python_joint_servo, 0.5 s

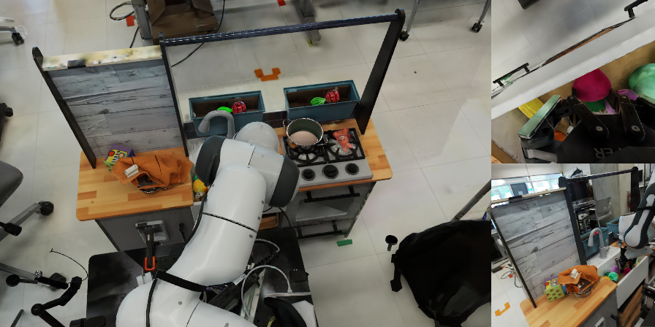R joints -26 73 9 -90 -25 165 25, 591 -154 -56, 4 2 -100, 41 91 3, 53. Camera -139 -80 1271, 53 -6 -84, -12 -99 0
arm.servo_j([-0.452, 1.270, 0.151, -1.574, -0.441, 2.878, 0.439])
arm.gripper.move(0.053)

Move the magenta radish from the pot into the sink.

arm.servo_j([-0.453, 1.267, 0.144, -1.573, -0.455, 2.877, 0.463])
arm.gripper.move(0.013)
